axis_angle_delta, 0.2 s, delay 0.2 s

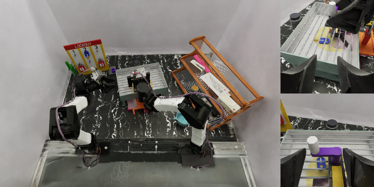R 392 39 205, 98 20 1, 20 -98 3, 73. L 348 182 194, 44 -89 -4, -90 -44 2, 40. Camera -192 2 962, 51 2 -86, 1 -100 -2

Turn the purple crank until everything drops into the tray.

right position: -0.2 -0.3 -0.3; rotation: -0.50 0.85 -0.17 0.7; gripper: 7.4
left position: 0.0 0.0 0.0; gripper: 4.0
